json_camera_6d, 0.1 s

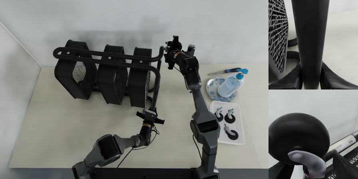R 174 -212 864, -24 -50 83, -4 86 50, 59. L 115 119 1002, 32 -63 71, 94 30 -16, 22. Camera 1034, -4 -45 -89
{"right": {"position": [0.174, -0.212, 0.864], "rotation": [0.970, -0.082, 0.228, -0.045, 0.864, 0.501], "gripper": 0.059}, "left": {"position": [0.115, 0.119, 1.002], "rotation": [0.110, -0.721, -0.685, 0.942, 0.295, -0.160], "gripper": 0.022}}

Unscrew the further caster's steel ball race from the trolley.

{"right": {"position": [0.170, -0.211, 0.858], "rotation": [0.970, -0.086, 0.229, -0.045, 0.859, 0.511], "gripper": 0.058}, "left": {"position": [0.115, 0.119, 1.002], "rotation": [0.107, -0.720, -0.686, 0.942, 0.294, -0.162], "gripper": 0.000}}
